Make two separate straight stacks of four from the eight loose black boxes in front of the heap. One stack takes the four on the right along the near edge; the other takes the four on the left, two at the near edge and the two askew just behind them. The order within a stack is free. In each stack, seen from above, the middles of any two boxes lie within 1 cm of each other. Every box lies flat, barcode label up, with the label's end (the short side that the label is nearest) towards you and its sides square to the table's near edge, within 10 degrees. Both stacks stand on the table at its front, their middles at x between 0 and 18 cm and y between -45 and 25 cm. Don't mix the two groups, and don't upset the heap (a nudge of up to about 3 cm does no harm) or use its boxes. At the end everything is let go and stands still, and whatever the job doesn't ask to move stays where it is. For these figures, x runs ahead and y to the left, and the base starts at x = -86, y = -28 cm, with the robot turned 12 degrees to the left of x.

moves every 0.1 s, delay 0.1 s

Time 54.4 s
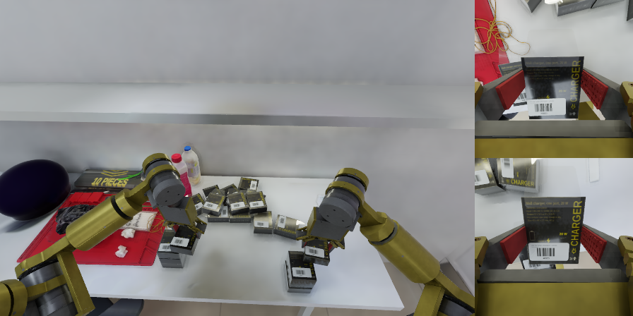C539 R560675347504599515598500478070e601629289 L456675359504599514598500479071e400618303 E500539

R490500491500495500490 L487500501500496500490
R490500491500495500490 L487500501500496500490
R490500491500496500490 L488500501500496500490
R489500491500496500490 L487501501500496500490
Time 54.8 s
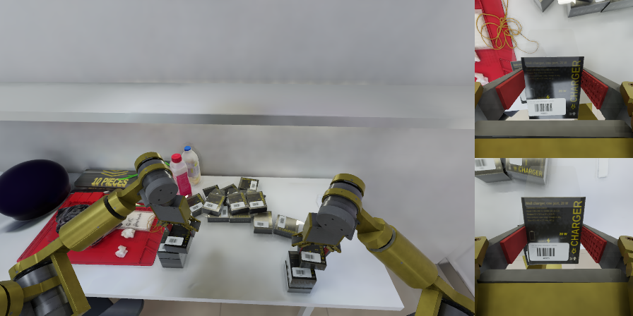C539 R555675342503599515599500485070e600630288 L450674360502599515599500485071e396619302 E500539

R489500491500496500490 L488500501500496500490
R490500491500496500490 L487500501500496500490
R490500491500495500490 L487500501500496500490
R490502492500496500490 L489503500500496500490
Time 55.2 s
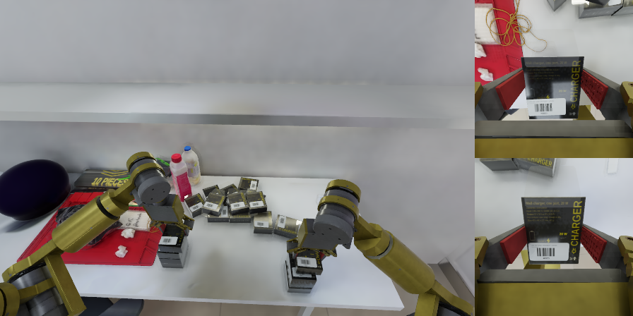C539 R551675339502599515600500490070e598630288 L445674361502599515600500491071e394620301 E500539

R492505493500497500490 L491505500
R496506496 L495506500
R499506499 L498506500
R500504500500500500514e495504495 L500504500500499500514
